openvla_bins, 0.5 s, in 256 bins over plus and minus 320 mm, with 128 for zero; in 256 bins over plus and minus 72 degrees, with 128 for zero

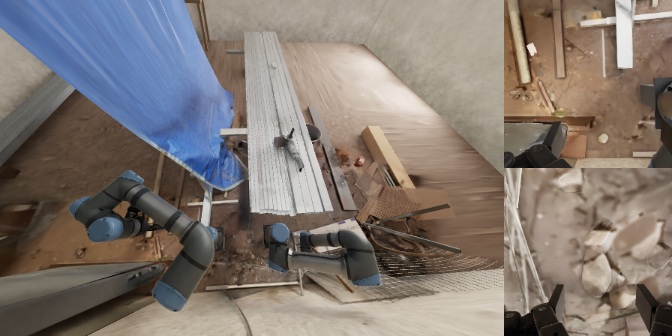R 310 787 1262, 10 54 84, 24 -83 50, 66. L -512 304 759, -11 33 94, 99 1 11, 87. Camera 1564, 4 -51 -86

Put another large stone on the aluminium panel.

128 129 129 128 128 128 193 128 129 130 127 129 127 254
